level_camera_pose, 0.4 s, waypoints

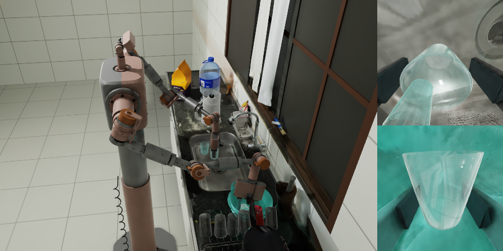R 285 1315 1157, -19 93 -32, -98 -19 3, 52. L 174 1398 1730, 1 100 1, -17 1 -98, 78. Camera 1445, 0 56 83, 100 0 0
R571829539481593468402481503052 L543850683501600501483501402078

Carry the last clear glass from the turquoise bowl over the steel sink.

R571828539481593468402481503046 L543848683501600501483501402078
